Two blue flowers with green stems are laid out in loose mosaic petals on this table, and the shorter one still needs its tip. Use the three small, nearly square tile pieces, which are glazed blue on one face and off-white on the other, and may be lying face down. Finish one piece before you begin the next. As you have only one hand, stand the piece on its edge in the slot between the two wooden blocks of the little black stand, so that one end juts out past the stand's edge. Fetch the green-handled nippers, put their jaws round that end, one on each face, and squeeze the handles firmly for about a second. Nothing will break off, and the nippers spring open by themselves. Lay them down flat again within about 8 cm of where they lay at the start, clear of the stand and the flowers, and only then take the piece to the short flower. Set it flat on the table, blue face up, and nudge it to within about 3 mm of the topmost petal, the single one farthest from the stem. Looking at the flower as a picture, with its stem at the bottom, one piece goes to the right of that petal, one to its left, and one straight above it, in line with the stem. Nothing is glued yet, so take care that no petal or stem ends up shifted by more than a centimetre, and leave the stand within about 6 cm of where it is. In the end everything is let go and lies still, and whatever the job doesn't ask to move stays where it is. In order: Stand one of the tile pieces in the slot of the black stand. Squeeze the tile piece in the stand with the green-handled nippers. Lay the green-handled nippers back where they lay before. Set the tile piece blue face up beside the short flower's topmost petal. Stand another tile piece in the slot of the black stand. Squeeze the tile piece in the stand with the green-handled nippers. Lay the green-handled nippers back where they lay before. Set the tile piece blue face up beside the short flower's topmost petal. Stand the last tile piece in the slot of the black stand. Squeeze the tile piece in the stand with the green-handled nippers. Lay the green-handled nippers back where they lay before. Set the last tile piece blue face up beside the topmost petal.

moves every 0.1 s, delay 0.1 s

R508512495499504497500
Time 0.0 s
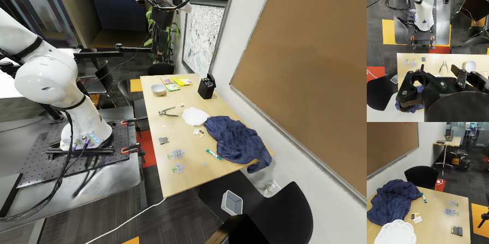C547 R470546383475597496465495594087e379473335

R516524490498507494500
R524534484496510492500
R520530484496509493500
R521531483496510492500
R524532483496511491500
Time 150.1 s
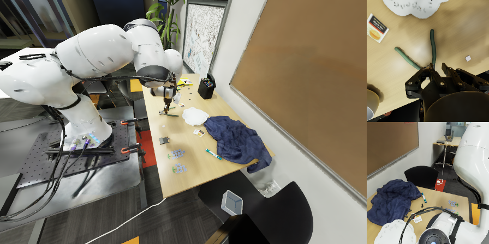C547 R476678444496600498484497401035e470536358

R507506503502499496500
R506505501502500497500
R507504499502500497500
R507504499
R506504499
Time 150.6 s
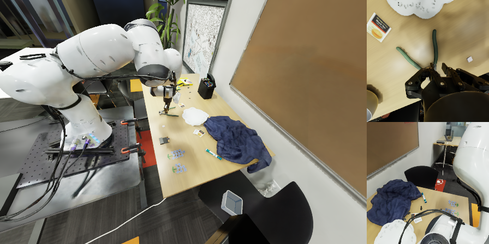C547 R476679445498600498485498401035e470536359

R505503499
R503502499
hold
hold
hold
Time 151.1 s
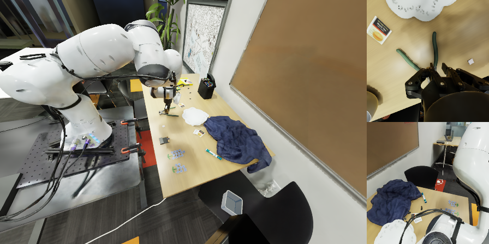C547 R477680445500600500485500401035e470536359

hold
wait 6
R499504500
R500509500500501501500
R500513500
R501515502
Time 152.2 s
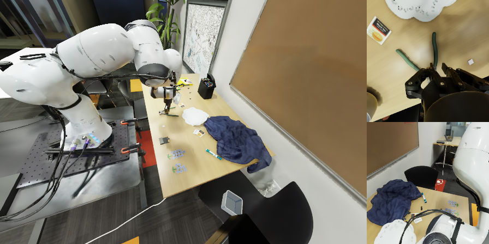C547 R478681444500600499484499401035e470536360

R500514504
R499514505
R498515506
R498515506
R498517506
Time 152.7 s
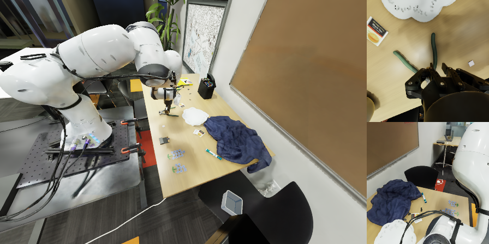C547 R478683443500600498484498401035e470538361

R498517506
R498517506
R497514506
R497511506
R498509506
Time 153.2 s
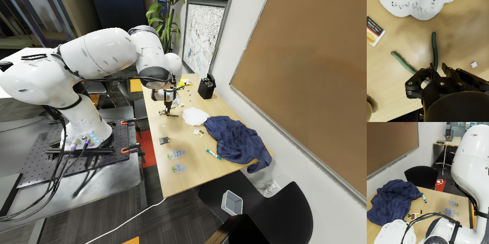C547 R478686443500600498484498401035e470540362

R498508505
R498507505
R498507504
R498505504
R499503503
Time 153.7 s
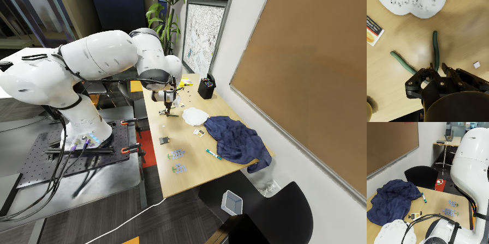C547 R478688444499600499484499401035e470542362

hold
R500498501
R500497500
R500497500
R500498498
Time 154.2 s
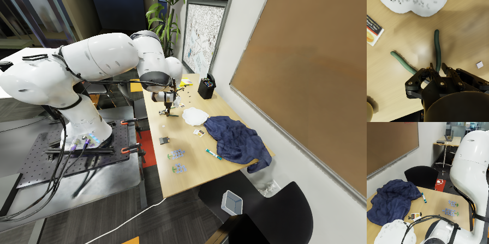C547 R478689445499600500484500401035e470543362

R500498498
R500499497
R500499497
R500499497
R500499497
R499499498
R499499498
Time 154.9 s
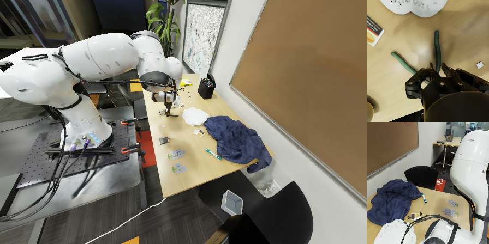C547 R478688445499600500484500401035e470543361

R498499499
R498499499
R498499498
R499499498
R500499498
R500499498
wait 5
R501499500499501499464
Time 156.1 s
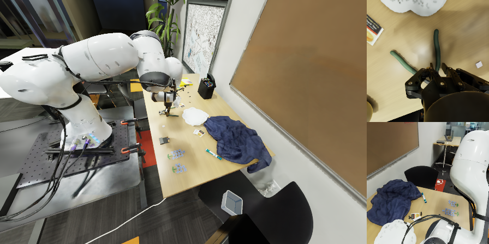C547 R478688445499600500484500401035e471543361

R501499500499501499464
R500499500500501499467
R500500501500501500476
R500500501500501500485
R500500501500501500485
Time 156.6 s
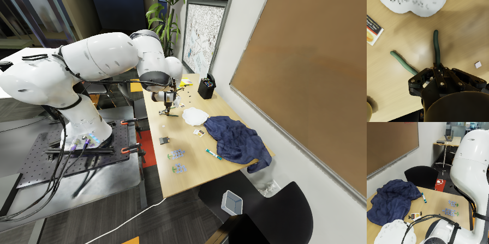C547 R478688444499600499484499401015e470542361

R500500501500501500485
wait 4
R501493501
R501485501
R501478500
R501472498500499500490
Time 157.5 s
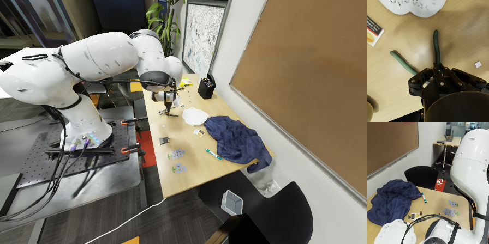C547 R478687445500600499483499401015e470541360

R506472483
R511474469500498501490
R515481457
R517486451500497502490
R516490453501496502490
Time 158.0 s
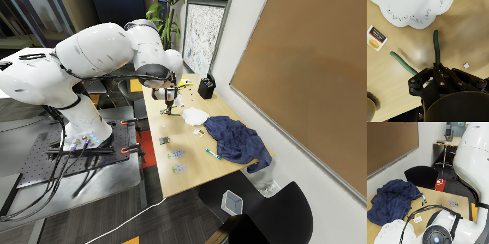C547 R483680436501600498483498402015e470535354

R516493455502495502490
R516494457502495501490
R517495458503495501490
R512495472503495501490
R513495471503495500490
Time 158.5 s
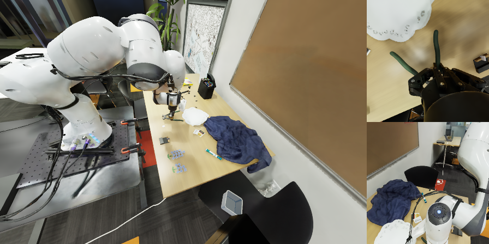C547 R490679419499600497484497401015e470531343

R514495470503495500490
R517495464503494500490
R514495473503495500490
R515495470504495500490
R515495468504495500490
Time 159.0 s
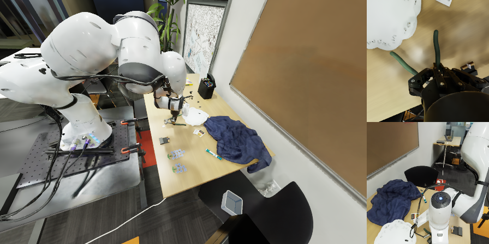C547 R496679407499600496486496401015e470529335

R517496463504494500490
R513496472503495500490
R514496471503495500490
R515495470503495500490
R518495465504495500490
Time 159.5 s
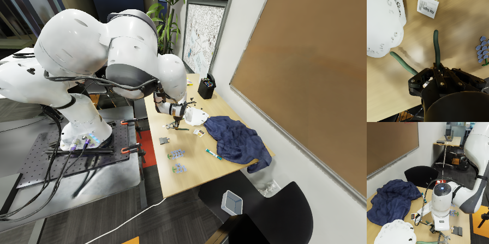C547 R502679394499600496488496401015e468528327

R513495474504495500490
R513497472504496500490
R512498474504496500490
R512498475503495501490
R511497481503496501490
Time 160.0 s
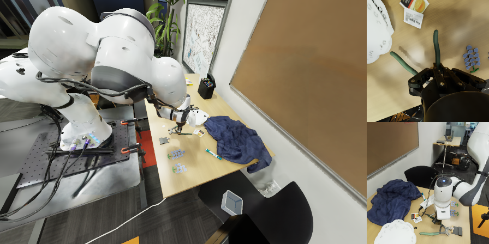C547 R508679382500600496490496401015e467527321

R510499485503496500490
R510501488503497500490
R510503490504497500490
R510503492504497500490
R510503494504497500490
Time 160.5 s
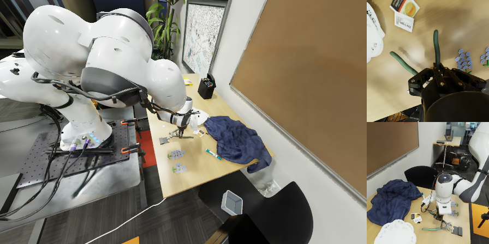C547 R510680375500600496491496400015e466527317

R508505498504497500490
R507508502504497500490
R505510504504498500490
R505512505504498500490
R506511507504498500490
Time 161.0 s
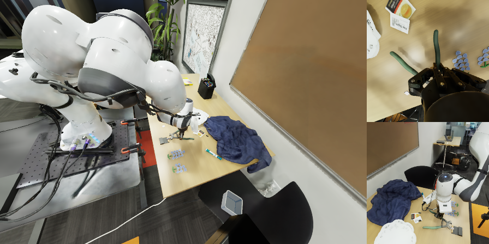C547 R510681373499600496492496400015e465528316

R506510507504497500490
R507508508504497500490
R507507508504497500490
R507507508504497500490
R506507508504497500490
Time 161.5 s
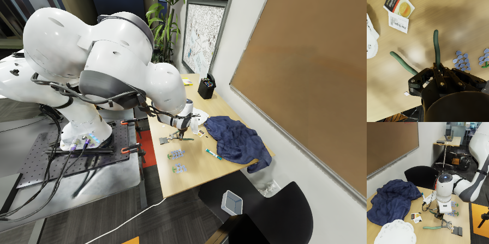C547 R511681373499600496492496400015e466529316

R505506506503498500490
R503505504
R501503502
hold
hold
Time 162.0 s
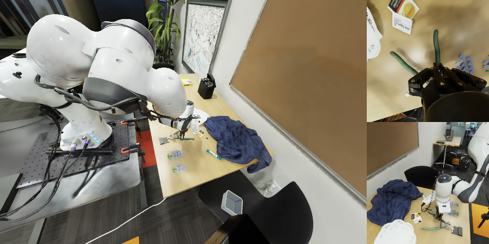C547 R512684375499600499494499400015e466531316

hold
R500498500
R500498499
R500498499
R500498499
R500498499
R500498499
R500498499
R500498499
R500498499
R500498499
R499498499
hold
R498499499
R498500499
R498500499
R497503499
R496505499
R495508499
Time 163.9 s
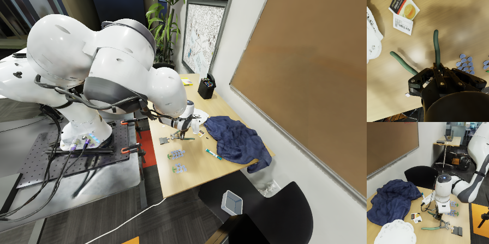C547 R512683375499600499494499400015e466531316

R496510499
R496511500
R497512502501500500490
R497513503
R497515504
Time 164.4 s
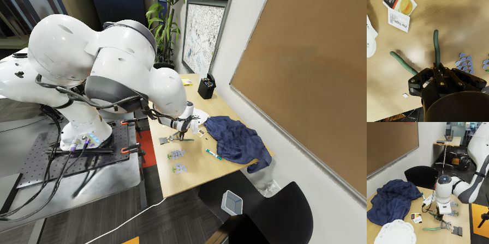C547 R511685373498600497495497400015e467531317

R499513504
R500512505
R502510505
R503509505502500498490
R504508505502500498490
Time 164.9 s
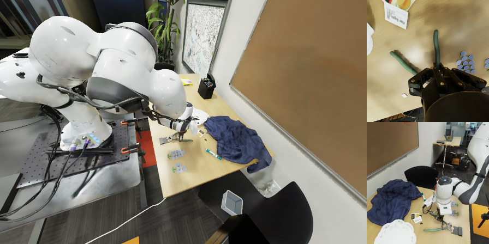C547 R509686373498600498495497400015e467532317

R503508505
R503508504
R503507503
R503505502
R503502501
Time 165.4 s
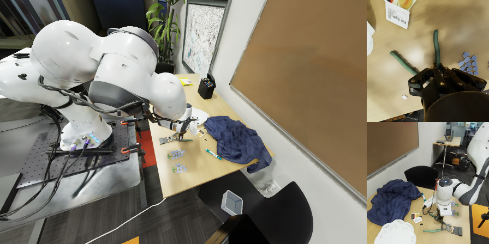C547 R510688374499600499495499400015e467534317

R502500501
R502500501
hold
R502500501500500500521
R502500501500500500521
R502500501500500500521
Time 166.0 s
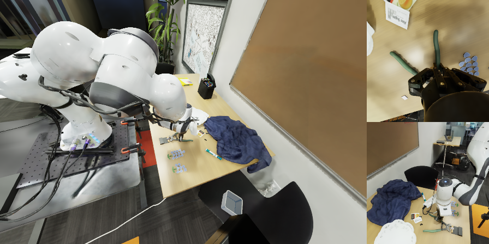C547 R511688374500600499495499400023e468535317

R498501500500500500513
R495501499500500501505
R494500499
R495500498
R496499498
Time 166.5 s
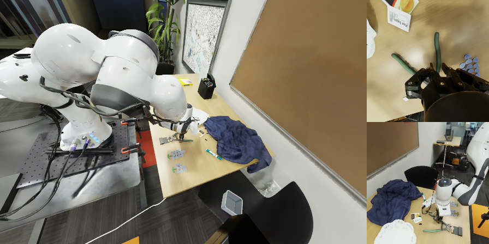C547 R511689375500600500494500400036e468535317

R497499498
R497499497
R497499498
R497498498
R497492498
R498485499
R499479499499497500500
R499474499499494500500
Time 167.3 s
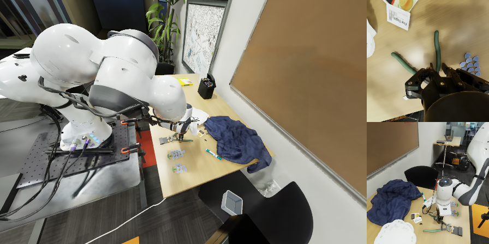C547 R510688375499600501494501400036e467534316

R490478501498486500500
R481484503498479500500
R474491506498475501540
R472495507498473500540
R480496504498479500540
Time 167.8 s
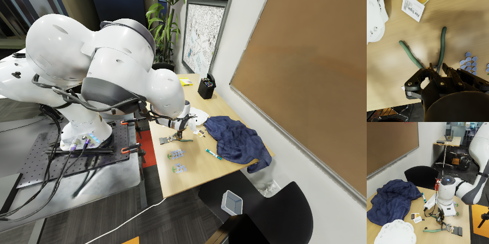C547 R504684378499600501515502401047e466531315

R484498504498481499540
R488500504498483499532
R492500503498486498523
R497503502498490498514
R501506500498493499506
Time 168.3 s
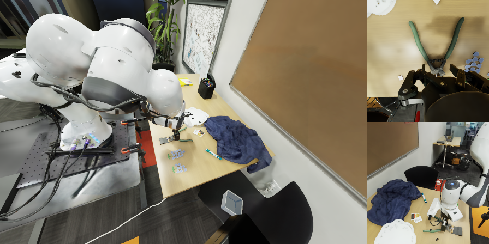C547 R498685380499600501532501405088e466531316

R503507499498495499500
R505509499498496499500
R507511500499497499500
R508510501499497499500
R511511502
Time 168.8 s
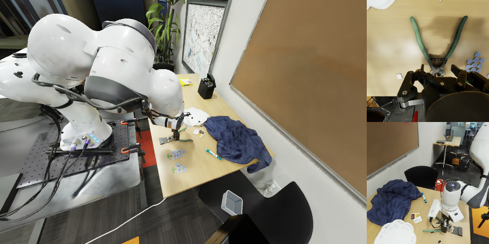C547 R498686380499600500534501406087e467531317

R512512503
R511511503
R510510502
R508508502
R508507501
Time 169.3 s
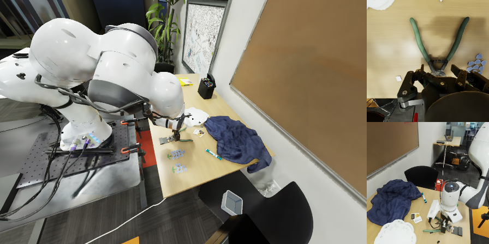C547 R499688380499600500534501406087e467533317

R508506501
R508506500
R506505501
R504504501
R502502501
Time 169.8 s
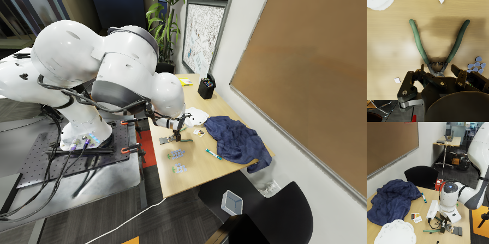C547 R501689381499600499536500407087e468534318

hold
hold
hold
hold
hold
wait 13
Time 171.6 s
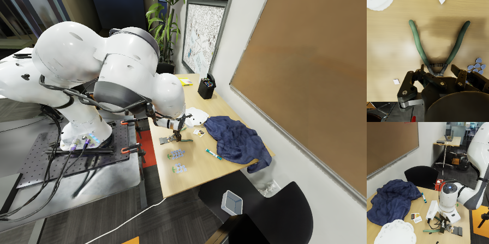C547 R501689380500600499536499407087e468534319

R499499501500500500460
R499499501500500500460
R499499501500500500460
R500500499500501500460
R498502502500500500460
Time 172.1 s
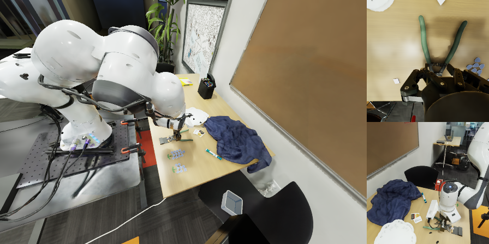C547 R502688380500600499536499407057e468533318

R497504504500500501460
R496507504500500501460
R496508502499500501460
R496508502499500501460
R496508502499500501460
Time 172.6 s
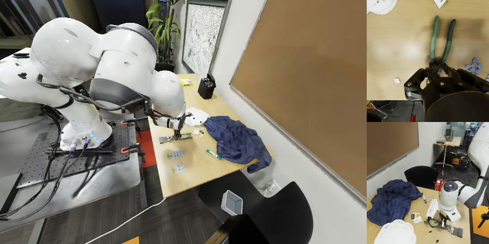C547 R502687380501600500536500407042e467533318

R496508502
R496508502
R496508502
R496508502
R496508502
R496508502
R496508502
R496508502
R496508501
R496508502
R496508502
R496508501
R496508501
R496508501
R496508501
R496508501
R496508501
R496508501
R496508501
R496508501
R496508501
R496508501
R496508501499500501514
R496508501499500501513
R496508501499500501526
R498507501499500501520
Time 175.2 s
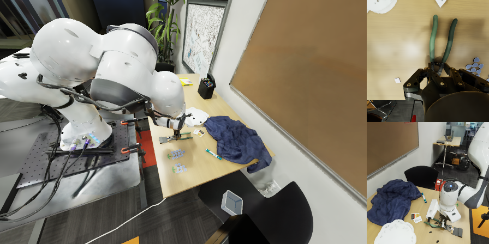C547 R500688381499600500536500407056e468533318

R503504500499500500524
R507500499499500499515
R508491498499500498512
R506483498499500499506
R505476497499504499500
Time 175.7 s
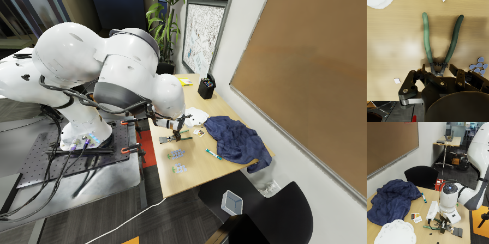C547 R500689381499600500536500407079e468534318

R506468496499508499500
R509469492499513500500
R509473488499515500500
R508479487500515501500
R505484488500514501500
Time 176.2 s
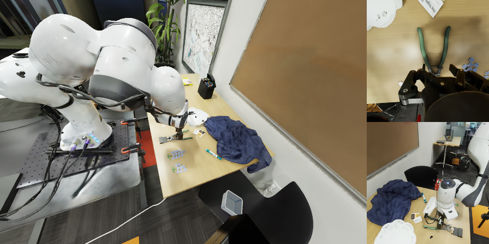C547 R506683380501600499525499403079e467531318

R502487491500511501500
R501491493500509501460
R502493494500507501460
R504495494500507501460
R506497494500507500469
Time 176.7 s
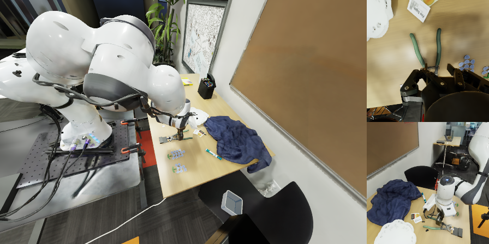C547 R508682378500600499515499401053e466530317

R506498495500507500478
R503498496500506501487
R501499497500504501500
R499499498501503501500
R498499499
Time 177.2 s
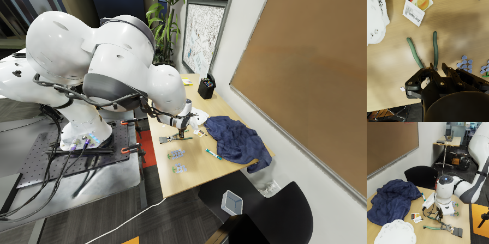C547 R510682377500600499512499401036e466530317

R498499499
R498499499
R498499499
R498499500
R498498501
R499498503
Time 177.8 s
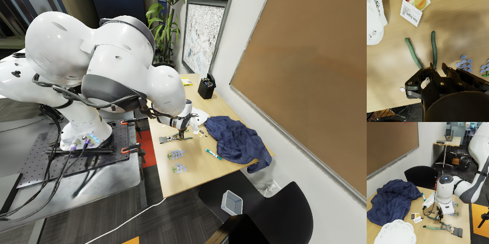C547 R510682376500600499510499400036e466530316

R499498503
R498498502
R498499501
hold
hold
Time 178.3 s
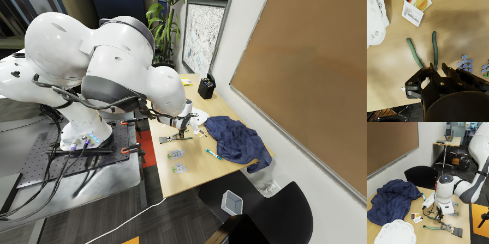C547 R509682377499600500510500400036e466530316

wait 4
R501504500
R502508501
R502508501
R502511501
R503514500
R505515499
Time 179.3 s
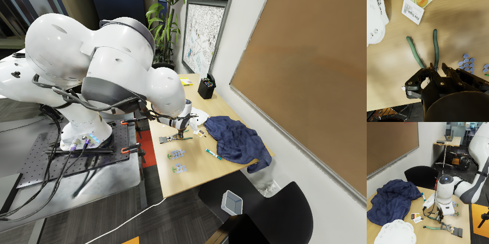C547 R508683377498600500509500400036e466531315

R506516499
R508517499
R508516500
R509514500499498498500
R509511501499498497500
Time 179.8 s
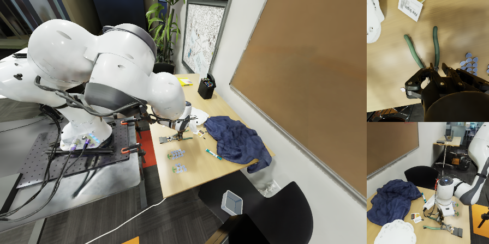C547 R507686377497600501508501400036e467533315

R509509501499498497500
R509508500498498497500
R509508500498498497500
R509508500499498497500
R507507501
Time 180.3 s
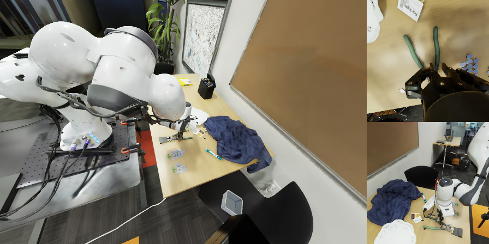C547 R508687376498600499510500400036e467534316

R505505501
R503502501
hold
hold
hold
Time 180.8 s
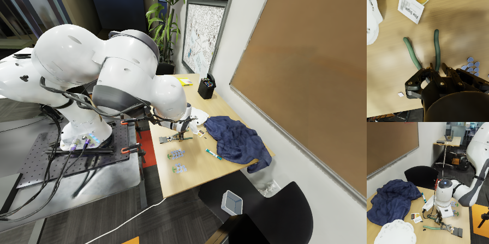C547 R510689377500600500511500401036e468535317

hold
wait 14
R499499500500500501464
R499499500499500501464
R499499500499500500467
R499499500499500500476
